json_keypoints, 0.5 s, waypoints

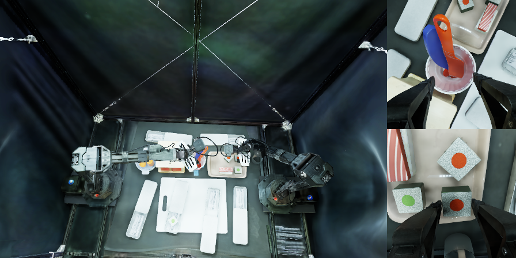R 190 -270 40, 1 14 -99, 100 2 1, 38. L 136 -18 180, 26 -45 -86, -87 -50 0, 52. Camera -212 -6 1234, 43 0 -90, 3 -100 2
{"right": {"points": [189.0, -286.8, 158.4, 161.1, -271.1, 39.2, 219.0, -269.8, 39.9]}, "left": {"points": [104.9, 35.9, 282.2, 105.3, -35.8, 179.5, 167.4, 0.2, 179.6]}}

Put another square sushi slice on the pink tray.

{"right": {"points": [188.9, -287.3, 149.1, 166.3, -271.8, 30.0, 212.2, -270.8, 30.3]}, "left": {"points": [109.3, 34.1, 272.9, 109.6, -35.7, 168.8, 171.7, 0.9, 169.4]}}
